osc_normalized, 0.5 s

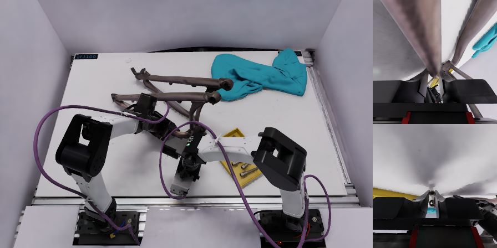R 217 22 29, 16 7 -98, 28 95 12, 17. L 335 89 28, 34 -44 -83, 66 -52 54, 28. Camera -176 24 953, 51 1 -86, 0 -100 -2

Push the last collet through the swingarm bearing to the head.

[0.020, 0.002, -0.015, -0.003, -0.002, 0.005, 1.00, 0.000, 0.000, 0.000, 0.000, 0.000, 0.000, 1.00]
